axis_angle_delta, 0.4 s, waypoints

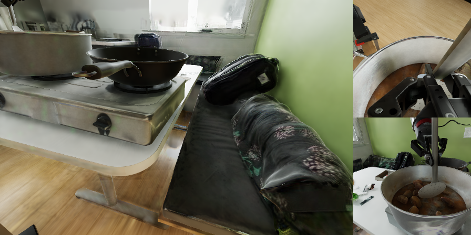R 411 382 360, -66 36 -67, 48 88 0, 21. Camera 259 -478 287, 71 50 -50, 60 -80 5

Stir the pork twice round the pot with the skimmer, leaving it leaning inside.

position: 0.6 0.0 -1.5; rotation: 0.43 0.42 0.80 0.1; gripper: 0.0
